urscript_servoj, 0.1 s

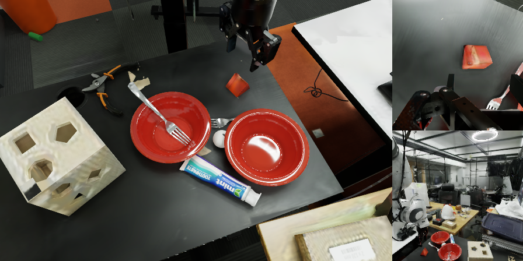R joints 17 41 3 -129 -13 171 81, 466 199 108, 0 2 -100, 77 64 2, 71. Camera 865 109 534, -45 -2 -89, -2 100 -1
servoj([0.3044, 0.7083, 0.0461, -2.2517, -0.2319, 2.9873, 1.4114])
rq_move(49)

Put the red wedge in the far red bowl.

servoj([0.3344, 0.7555, 0.0246, -2.2019, -0.2229, 2.9731, 1.4409])
rq_move(48)
